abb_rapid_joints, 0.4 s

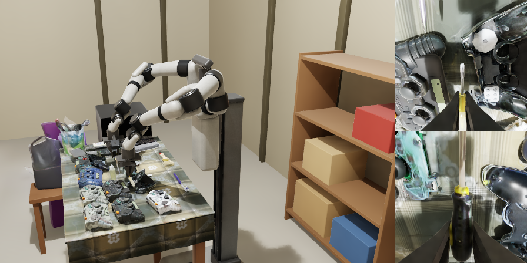R joints -80 39 -87 -100 25 50 -49, 461 -123 65, -1 1 -100, 100 -6 -1, 22. L joints -80 45 -89 -108 21 49 -48, 440 139 70, 2 0 -100, -100 -1 -2, 6. Torso joints 659. Base. Camera 688 1664 830, -33 -88 -34, -94 35 0
T_ROB_R: MoveAbsJ [-79.8,38.9,-87.4,-100.3,24.6,50.1,-48.9], vmax, fine, tool0;
T_ROB_R: g_MoveTo 22.4;
T_ROB_L: MoveAbsJ [-80.3,45.5,-88.8,-108.1,20.9,49.0,-47.9], vmax, fine, tool0;
T_ROB_L: g_MoveTo 5.9;
Set_torso [658.9];
Set_base [0.0,0.0,0.0];

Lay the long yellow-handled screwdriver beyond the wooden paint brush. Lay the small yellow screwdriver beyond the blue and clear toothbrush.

T_ROB_R: MoveAbsJ [-80.4,40.9,-87.8,-103.2,25.3,50.3,-48.2], vmax, fine, tool0;
T_ROB_R: g_MoveTo 7.6;
T_ROB_L: MoveAbsJ [-82.8,47.9,-92.4,-109.5,13.8,37.9,-51.8], vmax, fine, tool0;
T_ROB_L: g_MoveTo 0.0;
Set_base [-0.2,0.0,0.0];
